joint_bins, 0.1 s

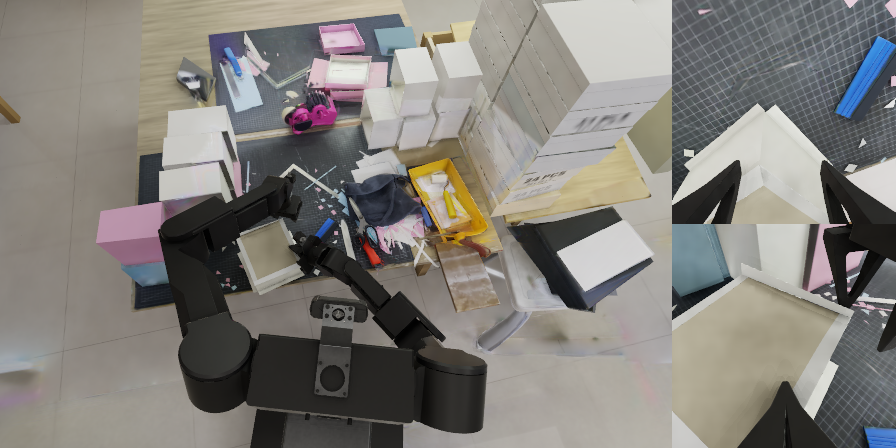R joints -24 2 50 -77 -19 17 28, 410 165 106, 38 80 -46, 90 -43 1, 0. L joints 63 -30 -84 70 85 29 -71, 513 198 111, -4 -8 -100, -15 -99 8, 59. Camera -84 -2 1266, 45 3 -89, 10 -99 2

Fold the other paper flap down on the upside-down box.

128 128 128 128 128 128 128 0 128 127 128 132 128 131 129 151
